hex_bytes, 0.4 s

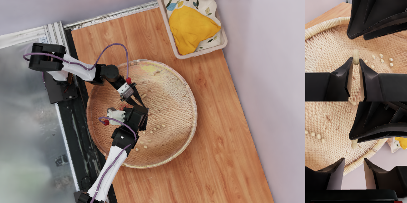R -10 1285 150, 8 86 51, 11 -51 85, 36. L -24 1318 183, 71 2 -71, -71 -2 -71, 12. Camera 1493, 2 99 16, 100 -2 0

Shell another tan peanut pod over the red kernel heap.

8058078417F47FA7F9978800800800800800800EB0
